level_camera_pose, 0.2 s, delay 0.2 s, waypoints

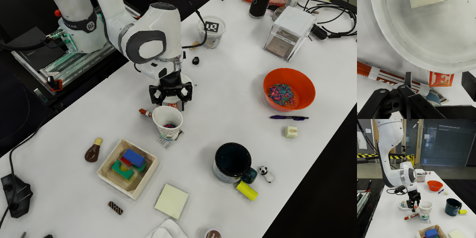R -28 739 432, 3 94 -34, 100 0 10, 69. Camera 764, -1 88 47, 100 1 0
R493685358503594466600500510069

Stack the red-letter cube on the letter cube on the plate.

R494685358503594466600500510069
